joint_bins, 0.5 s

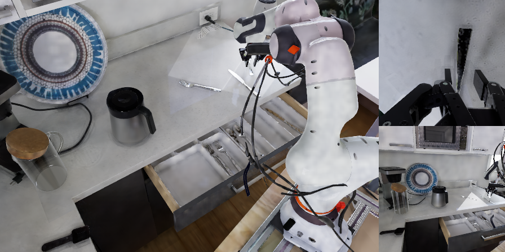R joints -37 48 -3 -81 5 136 -1, 586 -485 27, 9 -7 -99, 67 74 1, 35. Camera -39 558 936, 46 -46 -76, -71 -71 0

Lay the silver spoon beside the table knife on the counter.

128 130 128 129 128 128 128 102
